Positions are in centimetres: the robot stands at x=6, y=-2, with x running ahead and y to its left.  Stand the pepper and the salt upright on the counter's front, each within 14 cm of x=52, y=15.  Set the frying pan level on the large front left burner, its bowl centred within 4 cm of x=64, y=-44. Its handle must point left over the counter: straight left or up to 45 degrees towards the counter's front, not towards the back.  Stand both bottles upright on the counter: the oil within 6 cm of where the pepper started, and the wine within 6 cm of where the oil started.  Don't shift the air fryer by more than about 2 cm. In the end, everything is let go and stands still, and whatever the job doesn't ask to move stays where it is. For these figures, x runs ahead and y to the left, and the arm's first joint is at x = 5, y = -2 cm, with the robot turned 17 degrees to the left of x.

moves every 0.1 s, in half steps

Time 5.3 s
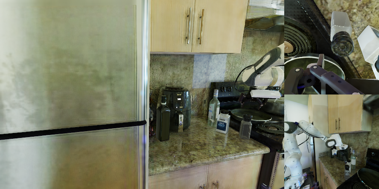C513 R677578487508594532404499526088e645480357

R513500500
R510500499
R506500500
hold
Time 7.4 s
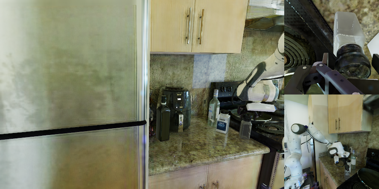C513 R680599493511594534404500529071e643484374

R497498505498496501460
R496502501498498501460
R496504499498498501460
R496504499498500501460
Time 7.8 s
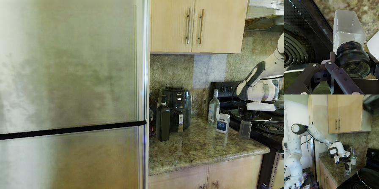C513 R680599494510594534404500528055e643484374

R497504497498500501460
R499504496498500501460
R499504496
R499504496
R501504496
R501504496
R501468496
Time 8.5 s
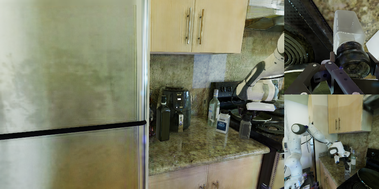C513 R680599494510594533404500527055e643484374

R499434498
R501434498
R504438499
R505454496
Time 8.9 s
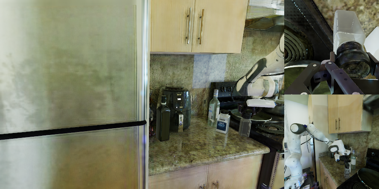C513 R679594494508594532404500526055e643483372

R505468496
R505476496
R503480497
R501484496
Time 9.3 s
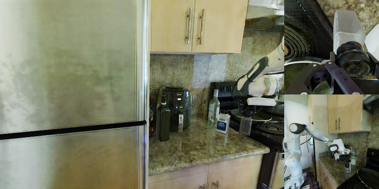C513 R680591494510594533404501527055e643483370

R501490496
R498498494
R498504494
R499506496
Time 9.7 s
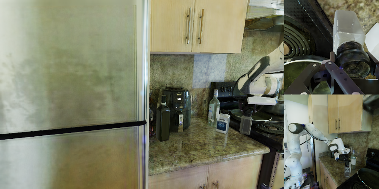C513 R680590494510594533404500528055e643482369

R499504498
hold
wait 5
R476500488500494500490
R451500475500490500490
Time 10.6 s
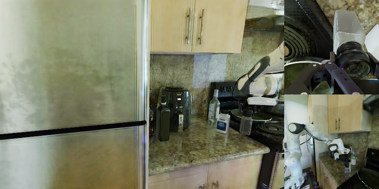C513 R679590493510594533404501527055e643482368

R426500462500484500490
R411498453502482501490
R407496446502482501490
R408494444502482501490
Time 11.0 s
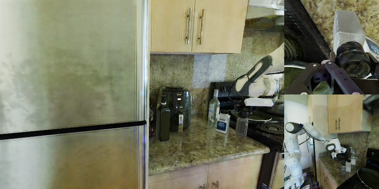C513 R669591488507594533402501519055e643481363

R410494443502482501490
R411494445502482501490
R413496445502482501490
R413498447502482501490
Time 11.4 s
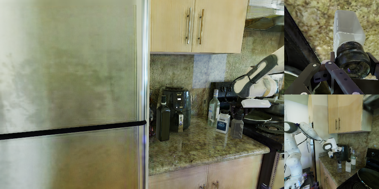C513 R654590480503594533400501508055e643479353

R413498447502482501490
R413498447502482501490
R414496449502482501490
R414496449502482501490
